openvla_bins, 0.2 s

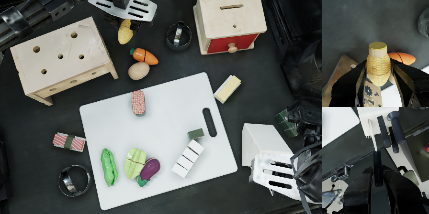R 217 146 497, 6 35 93, 97 19 -14, 12. L -86 -202 699, 2 19 98, 95 31 -9, 35. Camera 725, -1 -20 -98

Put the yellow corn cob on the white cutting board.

127 135 112 128 128 128 27 149 157 122 128 130 122 111
